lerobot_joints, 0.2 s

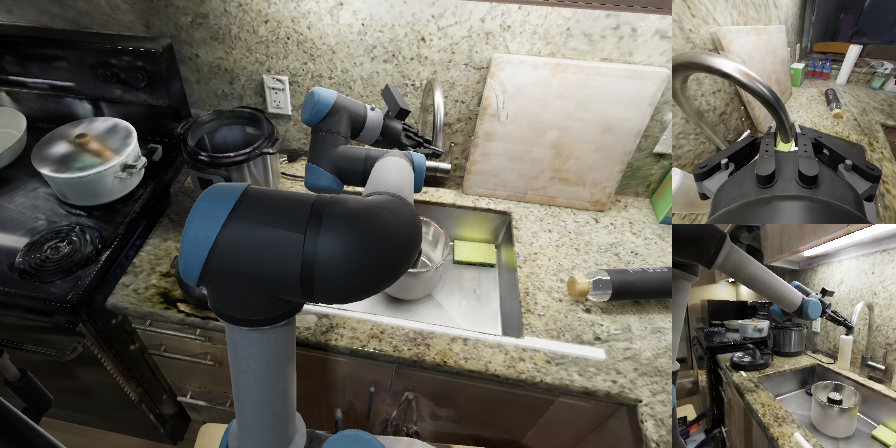R joints -179 -75 101 -151 -144 49, 627 -57 258, 35 -80 -48, -92 -40 0, 24. Camera -195 -13 849, 68 14 -72, 20 -98 -1
{"j1.pos": -179.1, "j2.pos": -75.4, "j3.pos": 101.2, "j4.pos": -151.4, "j5.pos": -144.2, "j6.pos": 48.7, "grip.pos": 29}

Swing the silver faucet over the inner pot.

{"j1.pos": -178.9, "j2.pos": -75.1, "j3.pos": 101.0, "j4.pos": -151.0, "j5.pos": -145.0, "j6.pos": 49.4, "grip.pos": 46}
